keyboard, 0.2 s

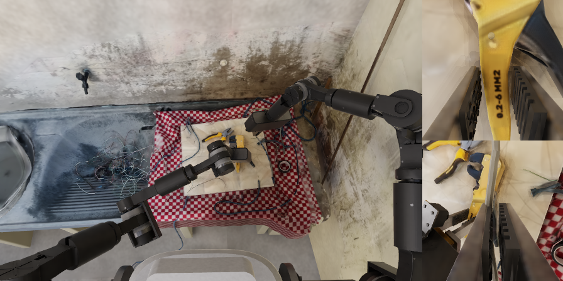R 151 1031 548, -28 96 7, 93 26 27, 5. L 84 1151 485, 30 93 22, 95 -29 -11, 21. Camera 1285, -2 89 45, 100 2 0

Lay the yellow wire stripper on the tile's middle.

R> x4 L> d1 f3 z15
